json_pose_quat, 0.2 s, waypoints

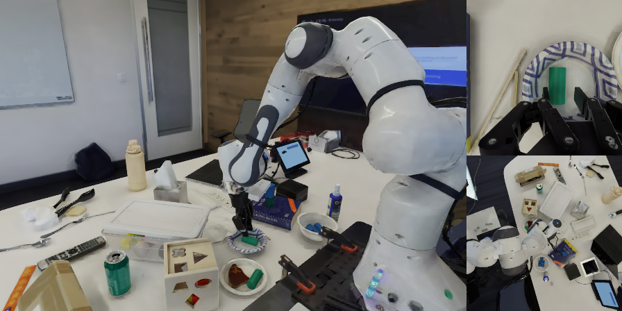R 480 -59 55, -25 -11 -96, -40 92 0, 41. Camera -98 565 661, 69 -64 -34, -67 -74 2
{"arm": {"position": [0.480, -0.059, 0.055], "rotation": [0.137, 0.200, -0.970, 0.028], "gripper": 0.041}}

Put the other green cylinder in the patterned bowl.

{"arm": {"position": [0.454, -0.040, 0.082], "rotation": [0.123, 0.294, -0.948, 0.012], "gripper": 0.048}}
